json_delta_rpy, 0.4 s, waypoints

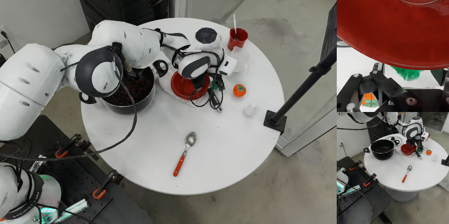R 793 -147 31, 25 -17 -95, 58 82 1, 71. Camera 189 -379 956, 34 30 -89, 65 -76 0

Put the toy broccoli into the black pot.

{"arm": {"position": {"x": 5.1, "y": -2.9, "z": -8.2}, "rotation": {"roll": -0.7, "pitch": 0.0, "yaw": 0.0}}}
